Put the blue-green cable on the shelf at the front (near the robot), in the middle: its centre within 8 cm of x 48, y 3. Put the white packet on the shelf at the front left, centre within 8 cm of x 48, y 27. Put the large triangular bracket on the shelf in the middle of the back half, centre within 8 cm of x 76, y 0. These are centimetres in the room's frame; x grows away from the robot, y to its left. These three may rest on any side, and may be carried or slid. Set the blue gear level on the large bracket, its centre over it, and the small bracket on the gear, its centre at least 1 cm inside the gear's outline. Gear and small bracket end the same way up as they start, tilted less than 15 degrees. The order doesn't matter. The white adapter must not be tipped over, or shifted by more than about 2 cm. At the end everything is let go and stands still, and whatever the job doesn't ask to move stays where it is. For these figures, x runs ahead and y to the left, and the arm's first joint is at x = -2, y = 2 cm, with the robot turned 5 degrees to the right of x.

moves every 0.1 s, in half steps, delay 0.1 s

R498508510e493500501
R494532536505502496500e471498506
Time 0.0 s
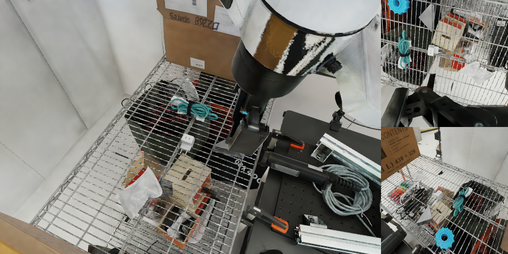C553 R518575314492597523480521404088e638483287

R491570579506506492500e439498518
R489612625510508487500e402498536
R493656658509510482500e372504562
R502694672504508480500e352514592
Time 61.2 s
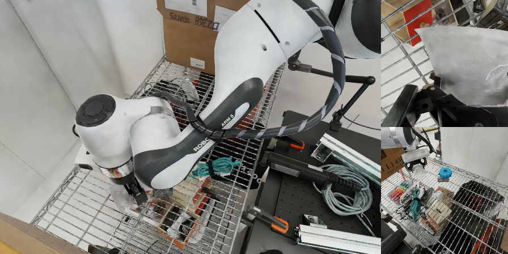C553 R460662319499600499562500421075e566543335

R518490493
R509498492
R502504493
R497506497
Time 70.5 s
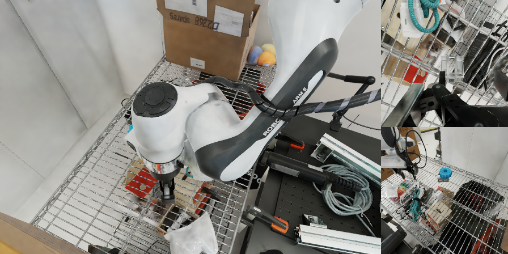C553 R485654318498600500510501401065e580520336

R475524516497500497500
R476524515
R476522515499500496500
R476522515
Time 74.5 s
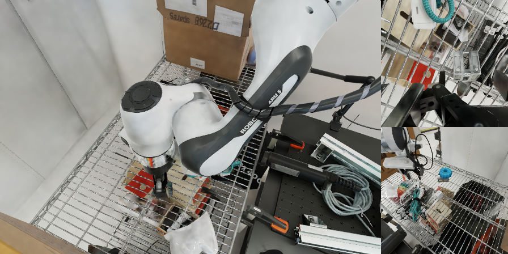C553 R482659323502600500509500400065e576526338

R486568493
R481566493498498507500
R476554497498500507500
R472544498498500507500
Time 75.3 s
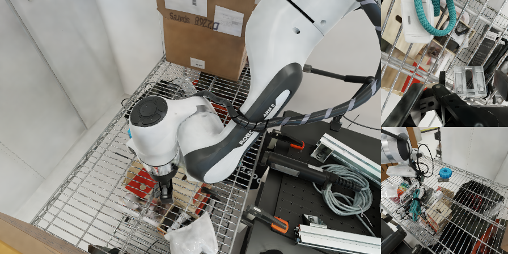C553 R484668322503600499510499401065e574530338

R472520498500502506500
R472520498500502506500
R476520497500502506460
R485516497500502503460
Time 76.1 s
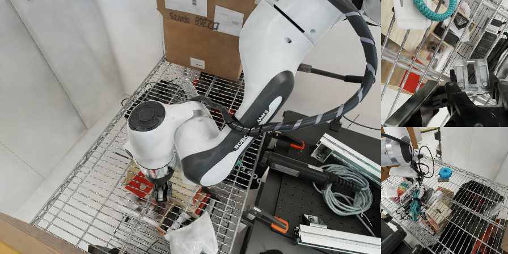C553 R480671322500600499509499400040e572534339

R503496500502500499460
R504496499502500499460
R504496499
R504496502
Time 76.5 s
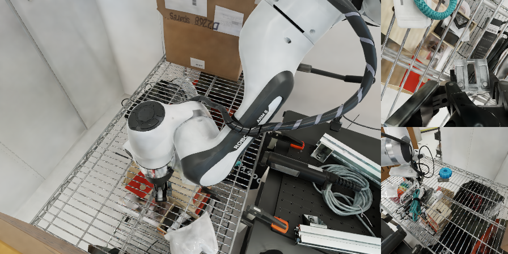C553 R480671322500600499509499400040e572534339

R504496502
R505496503
R505460503
R505422503
R507388502
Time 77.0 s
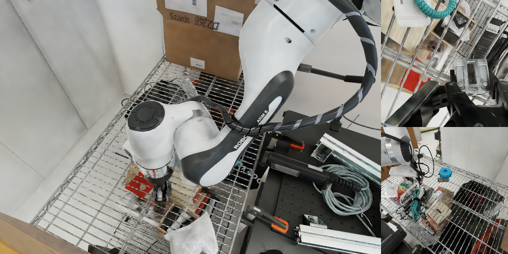C553 R479669322499600500509500400040e573532338

R512366498
R523396496
R531436497496496495490
R535472494496494495490
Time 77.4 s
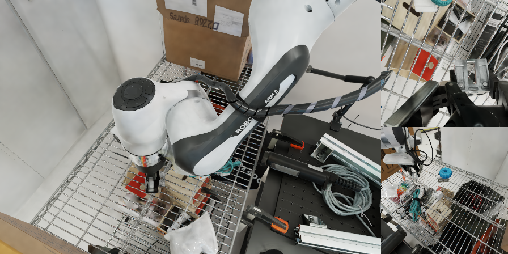C553 R477653323498600502507502400040e576525337

R532494494493494495490
R528498492492494497490
R522496492493496498490
R516494494494496500490
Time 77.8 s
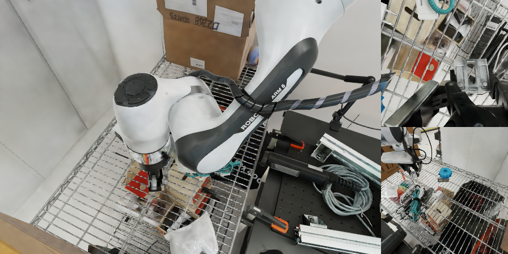C553 R479653323500600501508501400040e578523337

R507492496
R503492497
R499494498
R499496498
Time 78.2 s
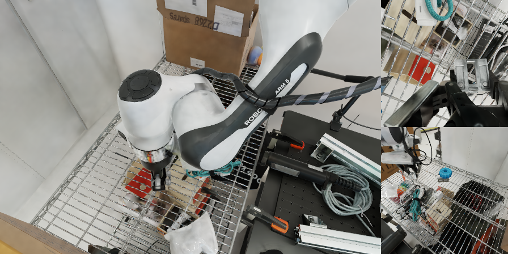C553 R481652322500600499510499400040e579522338

hold
hold
R496502501
R496502501
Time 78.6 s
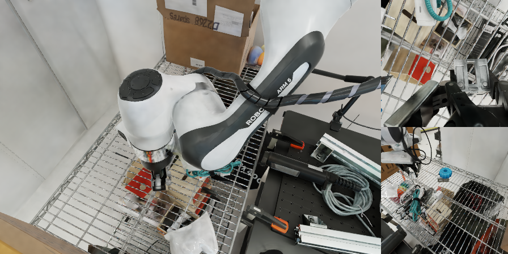C553 R481652322500600499510499400040e579522338

R497502500
R498502501
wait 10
R488494523
R476486546
R464478572
R458472586
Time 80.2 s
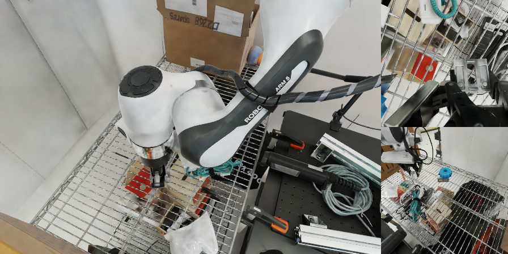C553 R479650326498600500508500400040e580522338

R454472591
R465484564
R464490562496498495490
R462496564496498495490
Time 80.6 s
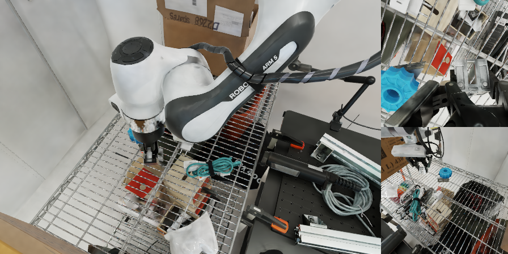C553 R474645339498600501508501400040e580523340

R456494577496498495490
R464498562496498495490
R462502566496498495490
R460504571496496495490
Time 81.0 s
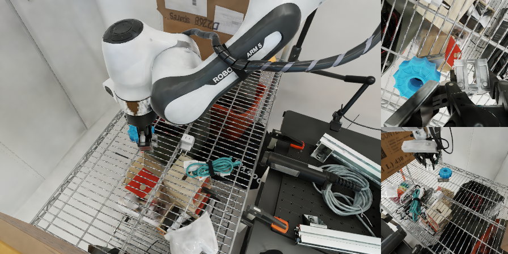C553 R469643348498600501508501400040e579527342

R455504580496496495490
R455510580496498495490
R457518573496498495490
R461524559496498495490
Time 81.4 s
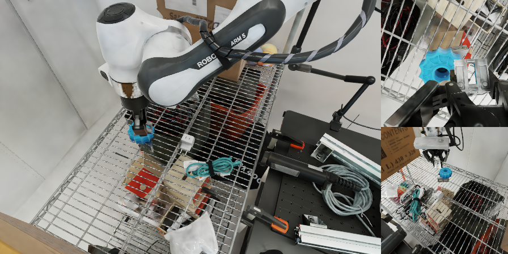C553 R465641360498600501508501400040e577532344

R468526543496498495490
R476534528496498495490
R483536517498498494490
R489538512498498494490
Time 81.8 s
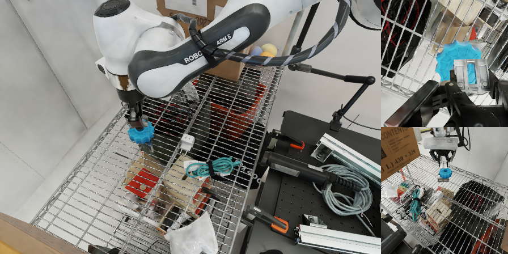C553 R461644365498600500509500400040e574538344

R492536509498498494490
R493534511
R496526511
R499526511
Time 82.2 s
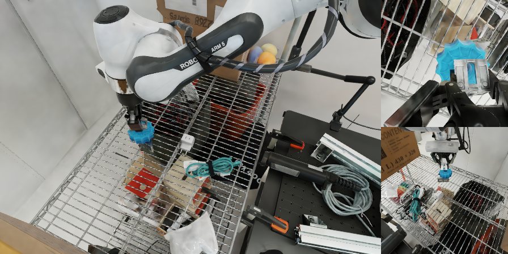C553 R460647365498600499509500400040e573541344

R499526508
R499526508
R499522508
R498518510
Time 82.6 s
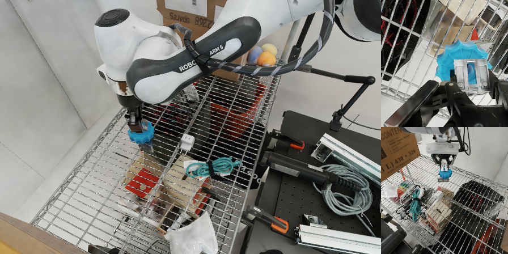C553 R461649365498600499509499400040e573543344

R498514510
R498514510
R499514508
R499514508
